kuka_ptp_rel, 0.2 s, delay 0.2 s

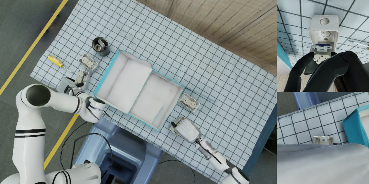R joints 50 -66 -6 -81 -125 52 9, 309 -197 86, -37 12 -92, 35 94 -2, 76, tips -24 81 131, -36 143 142, -31 78 85, -43 79 67, -60 77 59. L joints -62 -81 -16 -98 -63 98 2, 297 402 81, 58 1 -81, -15 99 -9, 33, tips 10 91 120, 31 120 144, 30 81 88, 41 81 70, 55 84 57. Camera 346 61 905, 6 3 -100, 45 -90 0

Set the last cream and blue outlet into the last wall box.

R: PTP_REL {A1 -4.92, A2 -2.79, A3 3.64, A4 -2.09, A5 2.62, A6 -3.64, A7 -11.32}
R: GRIP(83.0)
L: PTP_REL {A1 0.60, A2 -2.16, A3 0.71, A4 2.43, A5 1.14, A6 -0.84, A7 0.10}
L: GRIP(0.0)
